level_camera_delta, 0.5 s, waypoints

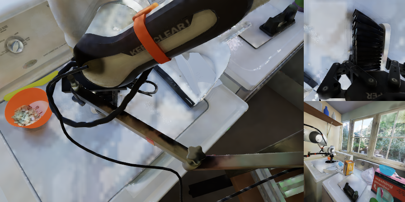R -139 516 303, -2 100 -3, -100 -2 -7, 72. Camera 533, 0 89 46, 100 0 0

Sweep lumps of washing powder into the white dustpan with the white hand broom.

R498496500499498500460
